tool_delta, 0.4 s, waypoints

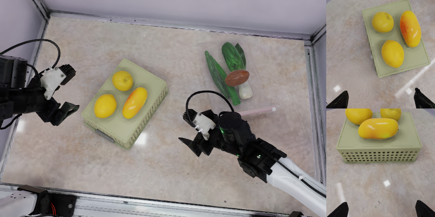R 93 756 190, -68 60 42, 53 1 85, 83. L -265 664 252, 39 84 38, 70 0 -72, 83. Camera 920, 1 95 32, 100 -1 0

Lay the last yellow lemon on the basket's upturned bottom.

R500500500500500500499 L494508484494508507501
